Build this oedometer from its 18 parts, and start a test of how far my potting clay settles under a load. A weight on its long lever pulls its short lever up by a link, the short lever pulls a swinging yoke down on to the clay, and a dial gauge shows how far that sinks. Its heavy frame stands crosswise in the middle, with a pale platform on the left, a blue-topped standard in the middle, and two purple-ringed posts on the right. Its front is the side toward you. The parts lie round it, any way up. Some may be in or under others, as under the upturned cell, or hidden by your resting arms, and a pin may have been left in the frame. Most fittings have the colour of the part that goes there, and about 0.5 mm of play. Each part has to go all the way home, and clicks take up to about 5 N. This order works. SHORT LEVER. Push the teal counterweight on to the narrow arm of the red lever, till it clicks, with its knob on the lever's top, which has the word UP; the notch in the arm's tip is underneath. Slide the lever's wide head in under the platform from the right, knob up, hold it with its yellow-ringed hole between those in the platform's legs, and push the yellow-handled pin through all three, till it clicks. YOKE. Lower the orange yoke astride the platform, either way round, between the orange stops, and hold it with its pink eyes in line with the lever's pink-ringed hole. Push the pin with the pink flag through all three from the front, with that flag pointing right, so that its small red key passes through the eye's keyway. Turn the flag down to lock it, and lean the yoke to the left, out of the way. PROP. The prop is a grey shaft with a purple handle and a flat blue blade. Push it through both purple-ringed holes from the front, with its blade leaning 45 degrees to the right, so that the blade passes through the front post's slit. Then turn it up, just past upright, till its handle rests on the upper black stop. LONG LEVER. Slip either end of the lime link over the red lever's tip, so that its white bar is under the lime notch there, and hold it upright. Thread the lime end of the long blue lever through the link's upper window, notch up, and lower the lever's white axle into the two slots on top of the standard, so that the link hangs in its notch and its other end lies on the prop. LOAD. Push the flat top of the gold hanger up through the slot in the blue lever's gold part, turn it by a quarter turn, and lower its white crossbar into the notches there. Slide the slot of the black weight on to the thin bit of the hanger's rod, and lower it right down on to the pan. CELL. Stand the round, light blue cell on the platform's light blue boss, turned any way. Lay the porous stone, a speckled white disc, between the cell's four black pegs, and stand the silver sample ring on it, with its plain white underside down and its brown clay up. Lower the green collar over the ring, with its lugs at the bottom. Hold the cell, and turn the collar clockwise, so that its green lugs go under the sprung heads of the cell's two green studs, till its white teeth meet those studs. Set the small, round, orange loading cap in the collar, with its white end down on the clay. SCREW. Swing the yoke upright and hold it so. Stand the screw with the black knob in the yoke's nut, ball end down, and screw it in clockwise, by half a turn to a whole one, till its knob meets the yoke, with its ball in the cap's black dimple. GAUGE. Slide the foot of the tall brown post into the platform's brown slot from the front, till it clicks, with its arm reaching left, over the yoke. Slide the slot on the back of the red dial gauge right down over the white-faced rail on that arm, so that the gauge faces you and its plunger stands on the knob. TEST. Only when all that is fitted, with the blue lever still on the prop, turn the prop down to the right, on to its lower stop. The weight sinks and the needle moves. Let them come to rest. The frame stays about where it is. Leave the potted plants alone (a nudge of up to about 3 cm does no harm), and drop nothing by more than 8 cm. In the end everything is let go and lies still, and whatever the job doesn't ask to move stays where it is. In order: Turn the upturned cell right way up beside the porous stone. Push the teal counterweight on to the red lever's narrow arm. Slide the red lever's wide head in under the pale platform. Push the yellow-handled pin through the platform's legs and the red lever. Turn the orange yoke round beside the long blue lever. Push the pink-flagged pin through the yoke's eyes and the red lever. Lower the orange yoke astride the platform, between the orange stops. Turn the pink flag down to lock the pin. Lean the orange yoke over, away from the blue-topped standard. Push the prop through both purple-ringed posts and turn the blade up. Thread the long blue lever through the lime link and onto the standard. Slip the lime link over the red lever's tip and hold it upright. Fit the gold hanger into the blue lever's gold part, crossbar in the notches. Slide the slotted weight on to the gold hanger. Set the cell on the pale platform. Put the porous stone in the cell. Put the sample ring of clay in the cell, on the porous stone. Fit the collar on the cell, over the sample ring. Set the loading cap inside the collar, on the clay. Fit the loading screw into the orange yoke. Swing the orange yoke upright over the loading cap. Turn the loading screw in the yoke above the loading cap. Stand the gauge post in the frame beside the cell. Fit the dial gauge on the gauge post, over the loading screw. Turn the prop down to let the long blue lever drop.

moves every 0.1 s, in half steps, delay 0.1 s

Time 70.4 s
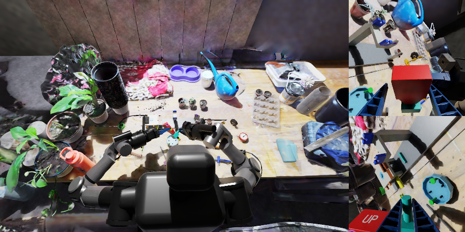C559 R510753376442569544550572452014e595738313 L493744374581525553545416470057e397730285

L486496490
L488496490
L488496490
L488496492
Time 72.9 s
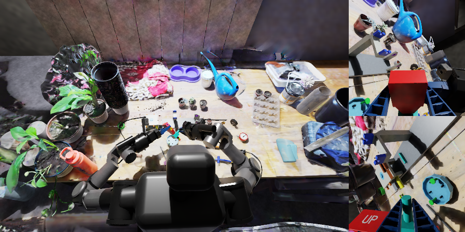C559 R510753376443569544550572452014e596738313 L494742376575518564546416470046e400736281

hold
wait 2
R500502500500500500514
R500502500500500500508
R500502500500500500505
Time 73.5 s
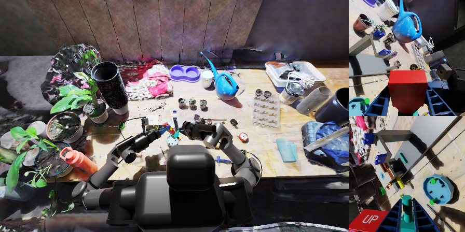C559 R510753376442569544549573452019e596738313 L494742376575518564545416470046e400735281

hold
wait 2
R500502500497490507500
R500502500494480513500
R505502505494482513500
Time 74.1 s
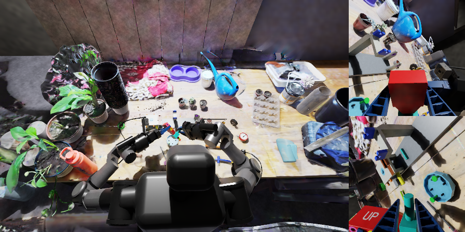C559 R509753375437567540550574455022e596738313 L494742376575518564545416470046e400735281

R505502505495482515500
R503500504495480515500
R505502505495480515500
R503498506496488509500
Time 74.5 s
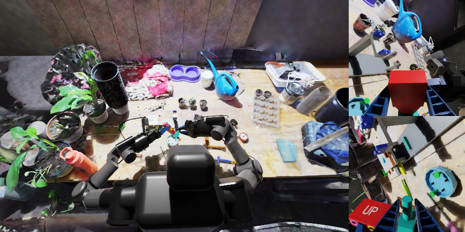C559 R509753375425561526549578460022e598737312 L494742376575518564545416470046e400735281

R503498508
R498496502
R498496500
R498496500
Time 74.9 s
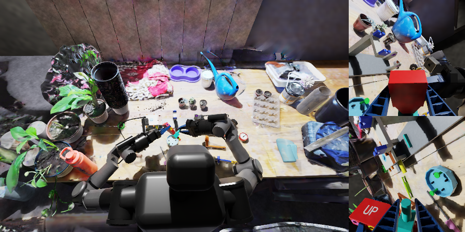C559 R510753376423559523548578460022e598737312 L494742376575518564545416470046e400735281

R498496500
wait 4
R500500498
R502502498
R502502500502498500478
R502502500500498500478
R502500500500500500487
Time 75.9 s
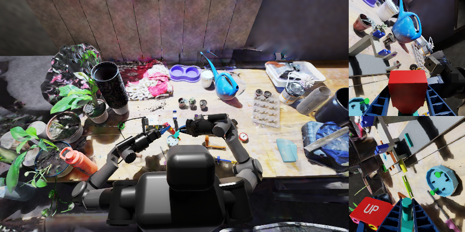C559 R509753376422559522548578461014e598737312 L494742376575518564545416470046e400735281

R502500500500500498486
R502500500500500498486
hold
hold
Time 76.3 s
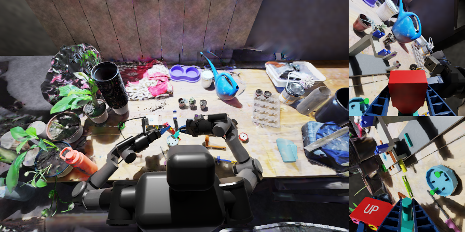C559 R510753376423559522549578461014e598737312 L494742376575518564545416470046e400735281

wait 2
L500502500500500500514
L500502500500500500513
L500502500500500500510
hold
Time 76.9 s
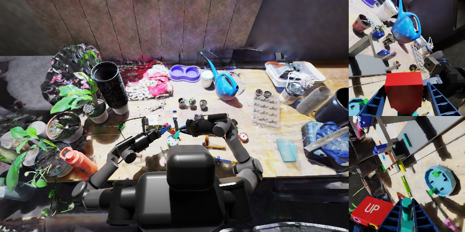C559 R510753376423560522549578461014e598736313 L494742376575517564545416470057e400735280

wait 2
L493500495
L486498488
L483496485
L485496486
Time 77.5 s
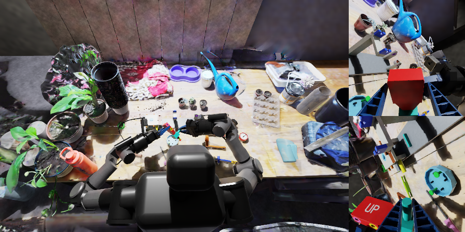C559 R510753376423560522549578461014e598736313 L493742375575518564545416470057e399734279

L488496488
L488494490
L488494490
L490496490
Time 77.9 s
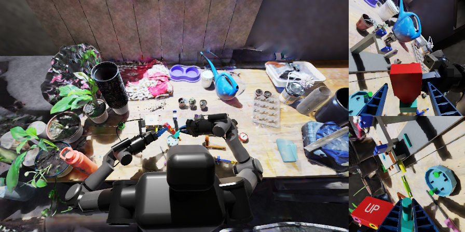C559 R510753376423560522549578461014e598736313 L490741373575518564545416470057e396730277

L490496490
L495498495
hold
hold
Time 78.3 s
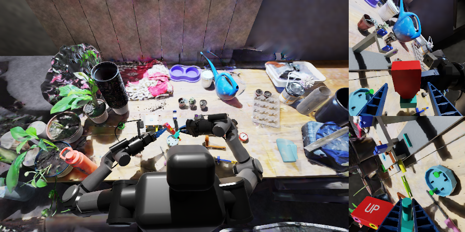C559 R510753376423560522549578461014e599736312 L488741371575518564545416470057e395728275

hold
R539486503
R580472504
R605470509 L488522512492496522500
R603470507 L476548525484492544500
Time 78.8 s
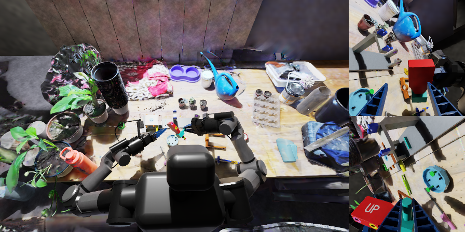C559 R519749376422559522549578461014e603734311 L488742371574521564547416472057e395728276

R562484507 L470550536484492554473
R523500504 L474544537485492550473
R504506497 L478546535484492548485
R502504498 L476550533480492548500
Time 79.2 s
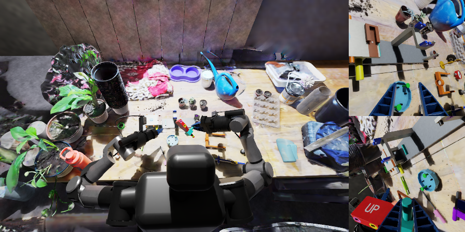C559 R530745377423559523549578461014e607731309 L482755377556554563576437487031e397727289

R502504498 L476550533480492548500
R502504498 L476548535483492550500
R502502498 L476550533483492550500
L476548535482492548500
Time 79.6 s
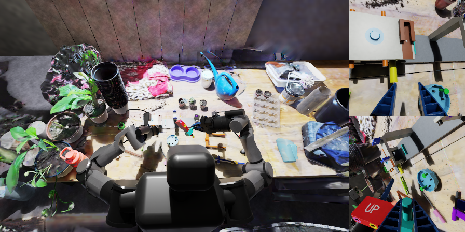C559 R530746377423560522549578461014e607731309 L475767384527579555595468500031e404725307

L490526520489496527500
L501504508497500507500
hold
hold
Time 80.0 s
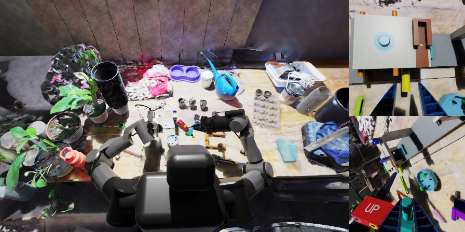C559 R530746377423560522549578461014e608731309 L473771387512585551599484504031e411723317

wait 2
L500516510
L501532518
L501534518
L503530514
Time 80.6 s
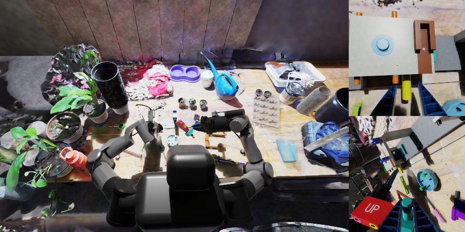C559 R530746377423560522549578461014e608731309 L473775390512585551599484504031e413724318

L502522510
L501516508
L501510504500498498470
L500504500500498498470
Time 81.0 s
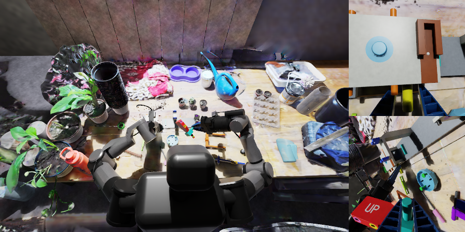C559 R530746377423560522549578461014e608731309 L474779392512586550599484504023e414726318

L500502500500500500484
L500500500500500500487
L500500500500500500487
L500502500500500500487
L501500492
L501500486
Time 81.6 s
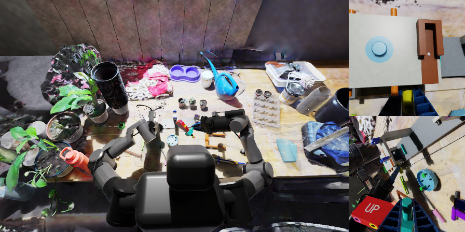C559 R530746377423560522549578461014e608731309 L474779392512585551599484504014e414726318

L502500477
L502502475
L501502473
L500500469
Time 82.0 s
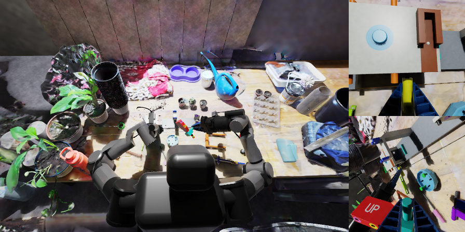C559 R530746377423560522549578461014e608731309 L474779388512585551599484504014e413727316

L500500469
L501502471
L501502471
L500500469
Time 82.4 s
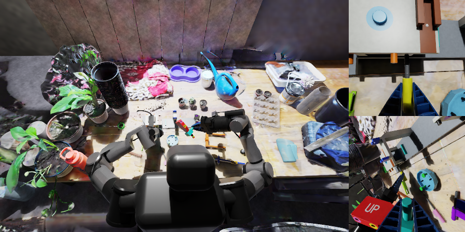C559 R530746377423560522549578461014e608731309 L474779382512585551599484504014e411727314

L500500469
L500500469
L501500482
L501500486
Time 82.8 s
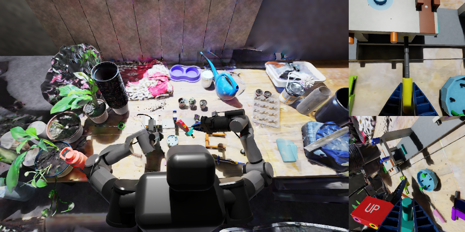C559 R530746377423560522549578461014e608731309 L474779377512585550599484504014e409728311

L501500482
L501500482
L500500488
L498500490
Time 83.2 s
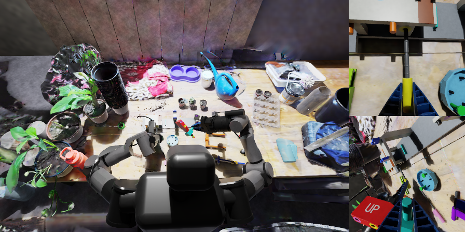C559 R530746377423560522549578461014e608731309 L475779374512585550599483504014e409728310

L497500486
L497500484
L497500486
L499500492
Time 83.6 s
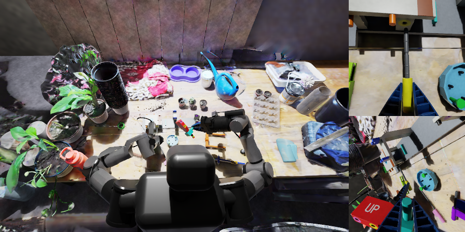C559 R530746377423560522549578461014e608731309 L475779371512585550599483504014e408729309

L497500496
hold
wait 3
R483506505520500488490 L523472490493506483490
R463512511538498475490 L547444479484514466490
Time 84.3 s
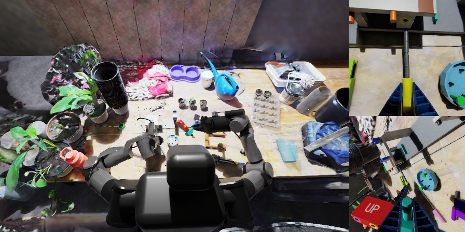C559 R529746378424561524550578463014e607731309 L476779370515586549598481503014e407728308

R452512507544494472490 L543444490490510457490
R450510507546494471490 L531460500495504452490
R449508507546494473490 L498494509500498453490
R446508506546494473490 L476514523506490454490
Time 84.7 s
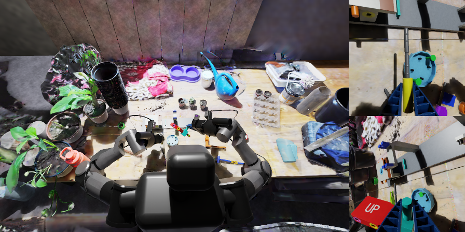C559 R522749381438565544567573488014e606732309 L485769368546579541587451497014e401727301

R448508506544494472490 L449550524507482462490
R446508504544494472490 L435572524508478468490
R446508506546494473490 L455552510503484483490
R444510504544494474490 L482520499497492496490
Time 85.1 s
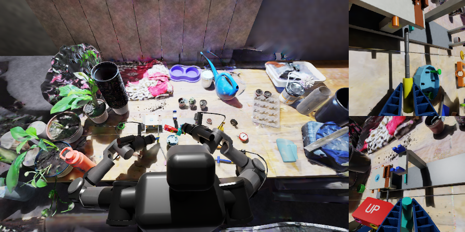C559 R513752383451559564582556512014e599737311 L476778372559562551572430502014e397730284

R448516506544494472490 L500496502
R452522507544494472490
R467534508542494472490
R479544508542496472490
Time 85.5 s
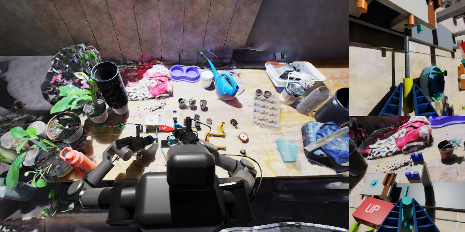C559 R505755386460544580591530529014e591743310 L475779372559562552571430503014e397731282

R490550510541496470490
R491552508541496470490
R494538521523498482490
R490526532503498495490
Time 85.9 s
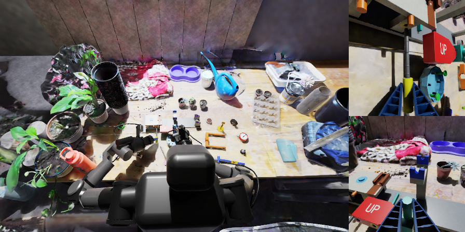C559 R503764389465526590593502536014e588748304 L475779372559562552571430503014e397731282

R490502547
R491500549
R493500548
R493500548
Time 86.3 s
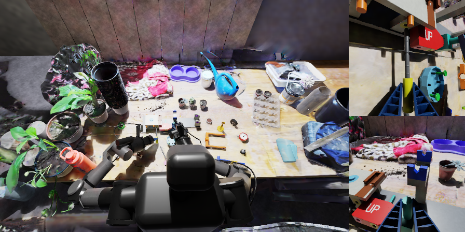C559 R501767398465526590593501537014e585747307 L475779372559562552571430503014e397731282

R493498550
R493498548
R495494529
R498492511
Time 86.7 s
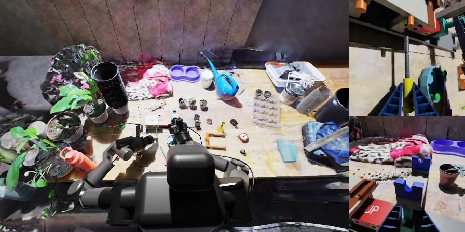C559 R501768406465526590593501536014e583746311 L475779372559562552571430503014e397731282

R496494503
R496494503
R496494503
R496494503
R498494500
R498496500
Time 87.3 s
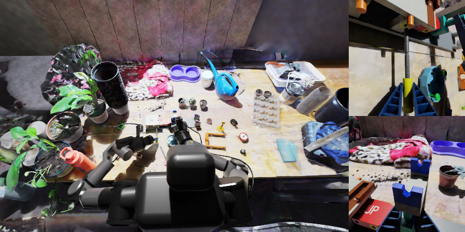C559 R501768407465526590593501536014e582746312 L475779372559562552571430503014e397731282

hold
hold
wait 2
R502500500500504502490
R504500499499506506490
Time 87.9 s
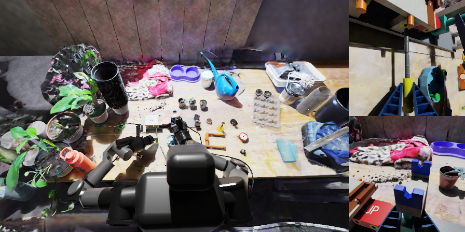C559 R500767407465525590593501536014e582746312 L475779372559562552571430503014e397731282

R504504497499504504490
R504502499
hold
hold
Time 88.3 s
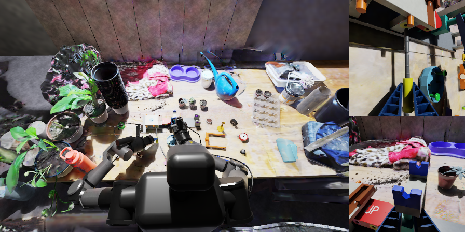C559 R501767407466525591594502534014e581747311 L475779372559562552571430503014e397731282

R498504498
R493502497
R489502498
R487502498
R487502498
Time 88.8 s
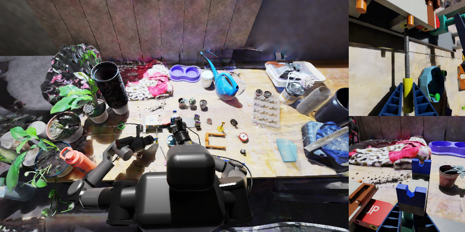C559 R500768407467525591594503534014e580747311 L475779372559562552571430503014e397731282

R487500498
R494500499
hold
hold
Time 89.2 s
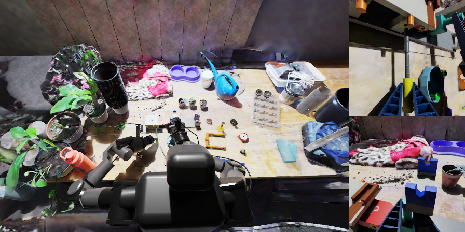C559 R498768407467525591594503534014e578748311 L475779372559562552571430503014e397731282

hold
R494498501
R488498500
R486496499
R487496498
R488496500
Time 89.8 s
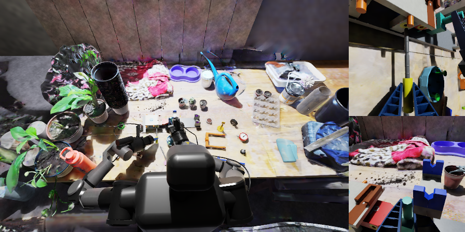C559 R496768407467525591594503534014e577748311 L475779372559562552571430503014e397731282

R488498500
R488496500499500496490
R488496500
R486494499500500498490
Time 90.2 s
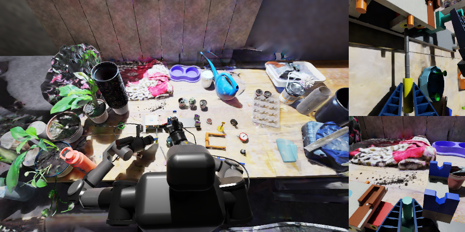C559 R494767407467525591594501534014e575748312 L475779372559562552571430503014e397731282

R487496498499500496490
R487496498
R488496500502498498490
R487500498
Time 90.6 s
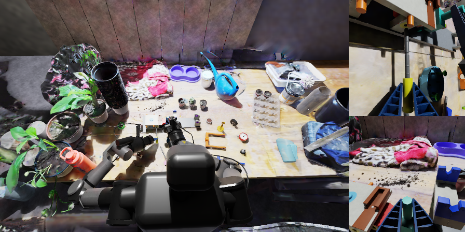C559 R492767407468526591594499534014e573747314 L475779372559562552571430503014e397731282

R486500499
R486498499
R488498500
R488500500
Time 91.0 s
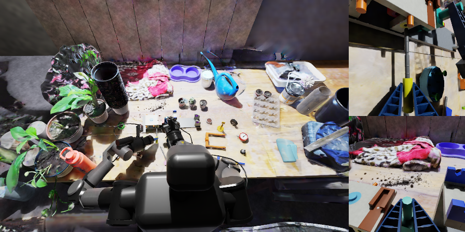C559 R489767407467526591594499534014e571747314 L475779372559562552571430503014e397731282

R487500498500500498490e492492514
R487500498e493490516
R486498501
R492500499
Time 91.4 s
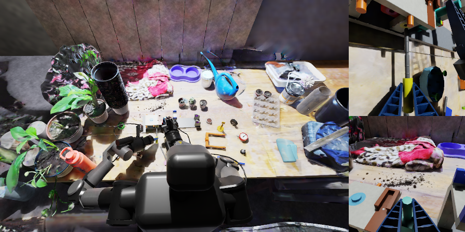C559 R487767406468526591594498534014e569746316 L475779372559562552571430503014e397731282

R492500499
R492502499
R492500499
R496500499
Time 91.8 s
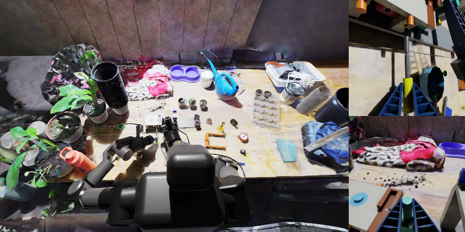C559 R485767406468527591594498534014e568746316 L475779372559562552571430503014e397731282

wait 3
R498498500 L500498502
R498496498 L498498502
hold
hold
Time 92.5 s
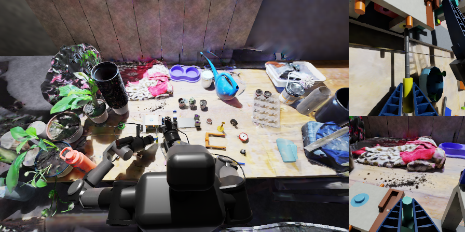C559 R485767406468526591594498534014e567746316 L475779372559562552571430503014e397731282

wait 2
L497500505
L497502507
L498502509
L499502506
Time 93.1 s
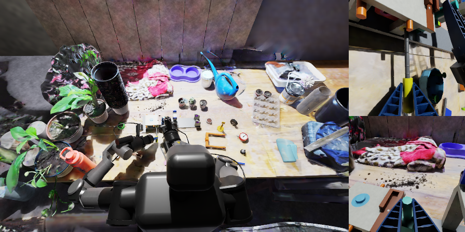C559 R485766406468526591594498534014e567746316 L475778373559562552571430503014e397731282

L499502506
L499502508
L498502513
L499500514
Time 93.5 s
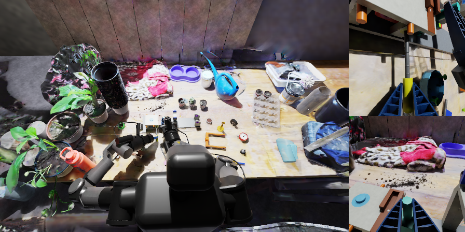C559 R485766406468526591594498534014e567746316 L474779375559562552571430503014e398731284

L500500512
L501500514
L501502514
L501502514
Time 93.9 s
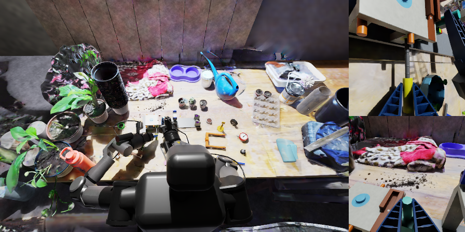C559 R485766406468526591594498534014e567746316 L474779378559562552571430503014e398731286

L501502514
L501500514
L500500512
L500502512
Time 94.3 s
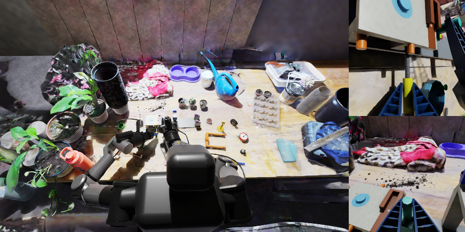C559 R485766406468526591594498534014e567746316 L474779381559562552571430503014e399732288

L501502508
hold
hold
hold
